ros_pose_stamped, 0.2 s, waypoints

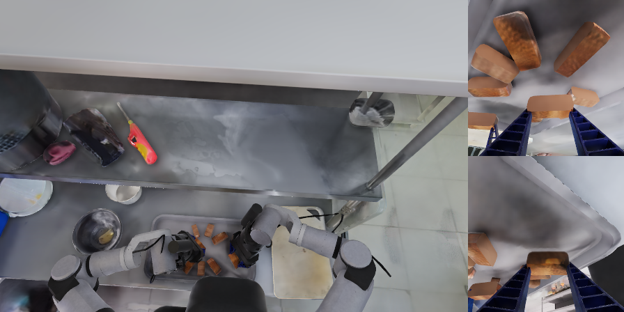R 272 -41 45, -21 27 -94, -80 -60 0, 48. L 316 100 51, 24 -24 -94, 70 71 -1, 50. Camera 79 -28 1237, 47 2 -88, 6 -100 2
right_pose: {position: {x: 0.2722, y: -0.0412, z: 0.0449}, orientation: {x: -0.882, y: 0.438, z: 0.157, w: 0.077}}
right_gripper: {position: 0.0481}
left_pose: {position: {x: 0.3157, y: 0.0998, z: 0.0507}, orientation: {x: 0.373, y: 0.912, z: -0.068, w: 0.158}}
left_gripper: {position: 0.0503}

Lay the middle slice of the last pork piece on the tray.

right_pose: {position: {x: 0.2867, y: -0.0226, z: 0.0466}, orientation: {x: -0.933, y: 0.315, z: 0.163, w: 0.056}}
right_gripper: {position: 0.0455}
left_pose: {position: {x: 0.3325, y: 0.1435, z: 0.0449}, orientation: {x: 0.257, y: 0.951, z: -0.048, w: 0.166}}
left_gripper: {position: 0.0468}
